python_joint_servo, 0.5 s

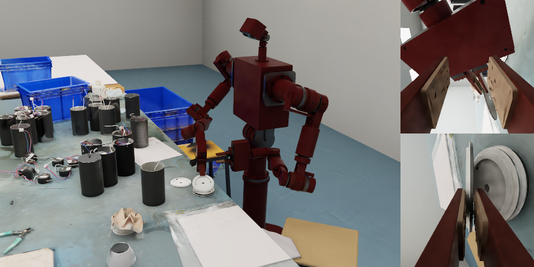R joints 142 -106 -144 -56 60 40 60, 387 223 62, 26 86 -44, -13 -42 -90, 5. L joints 70 80 23 -101 73 109 -7, 277 144 91, 100 -5 0, 0 0 -100, 29. Camera 948 1740 843, -32 -88 -34, -94 34 0
right.servo_j([2.474, -1.849, -2.510, -0.974, 1.040, 0.699, 1.048])
right.gripper.move(0.005)
left.servo_j([1.224, 1.388, 0.405, -1.758, 1.282, 1.899, -0.114])
left.gripper.move(0.029)

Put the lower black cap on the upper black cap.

right.servo_j([2.421, -1.821, -2.560, -0.947, 1.248, 0.517, 0.849])
right.gripper.move(0.046)
left.gripper.move(0.028)
